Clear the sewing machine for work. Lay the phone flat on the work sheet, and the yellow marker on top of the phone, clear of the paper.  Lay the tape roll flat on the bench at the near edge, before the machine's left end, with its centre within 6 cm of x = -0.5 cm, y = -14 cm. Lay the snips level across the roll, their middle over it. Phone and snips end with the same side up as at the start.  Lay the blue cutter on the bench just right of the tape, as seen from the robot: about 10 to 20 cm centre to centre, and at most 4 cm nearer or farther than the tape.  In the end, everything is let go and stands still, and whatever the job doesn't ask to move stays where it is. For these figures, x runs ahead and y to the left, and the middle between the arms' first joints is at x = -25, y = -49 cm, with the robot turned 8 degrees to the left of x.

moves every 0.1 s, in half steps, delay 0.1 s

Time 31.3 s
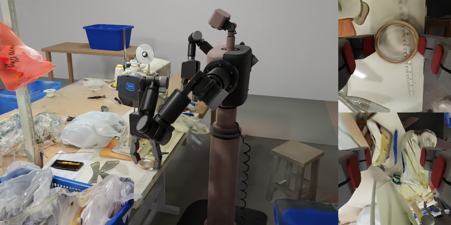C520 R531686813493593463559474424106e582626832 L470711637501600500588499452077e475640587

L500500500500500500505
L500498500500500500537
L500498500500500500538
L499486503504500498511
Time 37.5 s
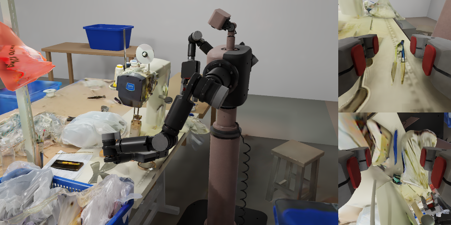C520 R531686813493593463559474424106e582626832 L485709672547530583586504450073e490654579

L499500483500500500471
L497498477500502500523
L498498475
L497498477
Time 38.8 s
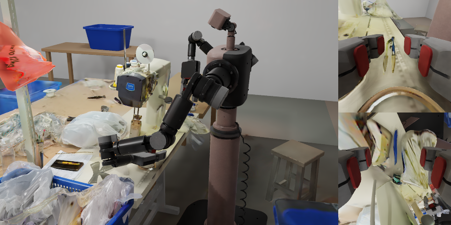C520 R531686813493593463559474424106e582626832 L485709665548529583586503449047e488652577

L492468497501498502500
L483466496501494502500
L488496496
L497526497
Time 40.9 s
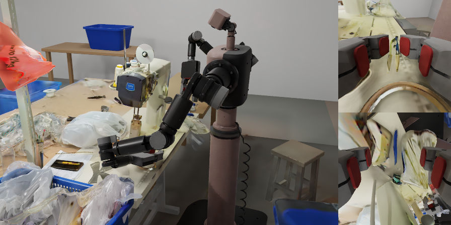C520 R531686813493593463559474424106e582626832 L482709665545529584587504452020e488651577

hold
L500492500
L500482500
L500466500
L500454500
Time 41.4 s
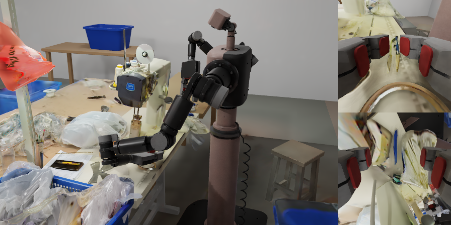C520 R531686813493593463559474424106e582626832 L483709665546531583587504451019e489652576

L502464499
L501476497
L500488500
L500496500
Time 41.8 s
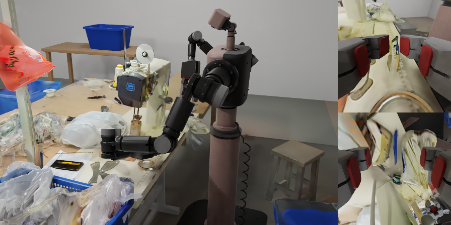C520 R531686813493593463559474424106e582626832 L483701664546531583587504451019e492654573

hold
hold
hold
R498508496500500500460 L493498488500494500500
R498516494500500500460 L488498477500488500500
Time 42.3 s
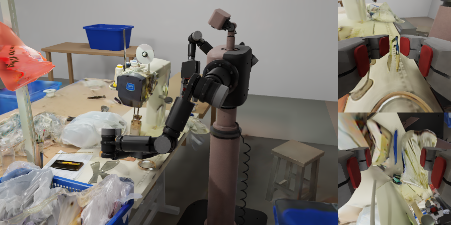C520 R531686813493593463559474424085e582626832 L482700664545531584588504452019e494654572

R496524491500500500465 L478500451499476498500
R495528489500500500475 L468500429499468498500
R497530488500500500516 L465500415498462501500
R497530488 L462498412498460501500
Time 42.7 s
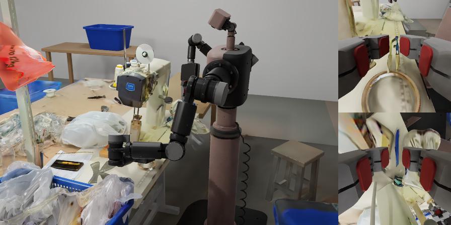C520 R530691812493593464559475423029e583629831 L477700653528530591595503469019e505657563

R499530487 L467512421499464498500
R497530488500500500508 L471524434499470498500
R497532488 L485528463500484500500
R497530488 L497528488
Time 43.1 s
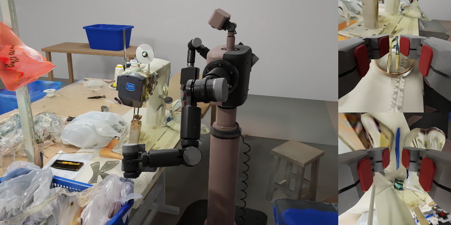C520 R530696810492593464559475423031e584633830 L470702638507531595600503491019e518659556

R497530488500500500506 L500516500
R497530488500500500506
R497530488
R497530488
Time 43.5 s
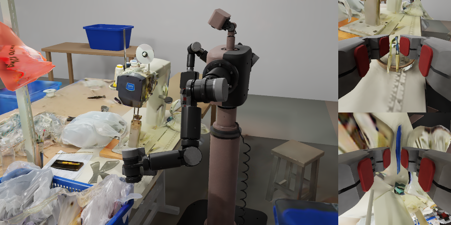C520 R529703807492593464559475423023e586638828 L470705637505530595600503494019e519659556

R498526490500498500509
R499522492
R500500500
R500500500
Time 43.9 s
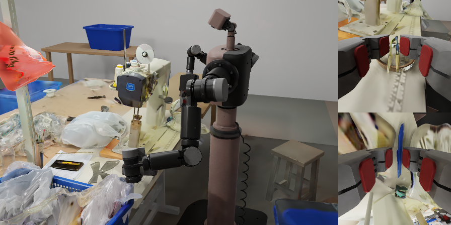C520 R528707806491593464559476423026e586640827 L470705637505530595600503494019e519659556

R502500495499500498506
R501490502
R500486506
R502490504
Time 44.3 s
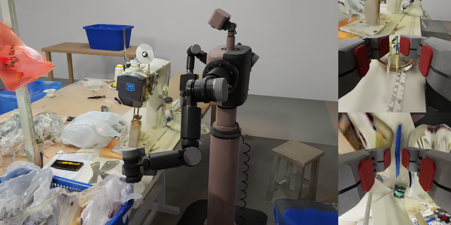C520 R528706806493593464559475423026e586639827 L470705637505530595600503494019e519659556

R500498500500500500505
R500500500500500500506
hold
hold
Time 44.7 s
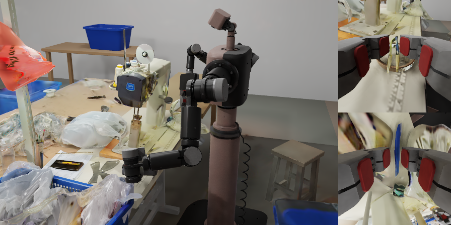C520 R529705806493593464560475424024e586639827 L470705637505530595600503494019e519659556

R500500500500500500507
hold
hold
hold
